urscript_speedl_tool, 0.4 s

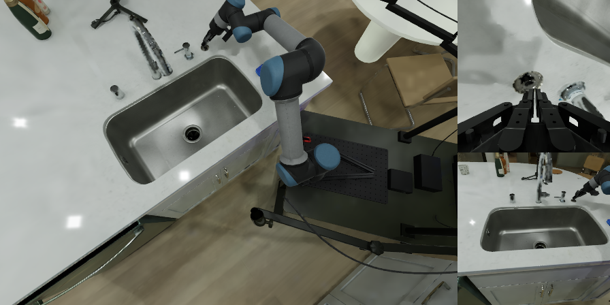R -128 939 921, -57 82 -1, -40 -29 -87, 4. Camera 1781, 0 95 31, 100 0 0

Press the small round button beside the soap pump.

speedl(in_tool([0.006, -0.003, 0.009, 0.00, 0.00, 0.00]), a=5)
rq_move(243)
